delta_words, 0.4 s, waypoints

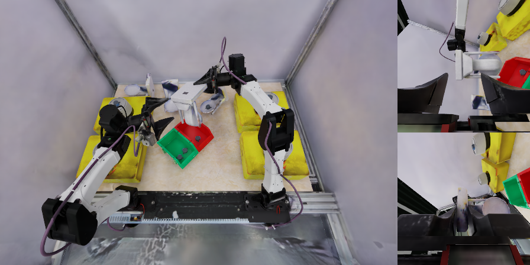R -27 549 543, -99 14 2, 12 93 -33, 24. L -134 526 398, 97 -3 23, 11 94 -33, 82. Camera 857, -3 87 49, 100 3 0

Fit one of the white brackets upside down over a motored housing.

R tipaway 0 close 24 L right 33 down 3 away 19 tipaway 1 tipright 1 close 1
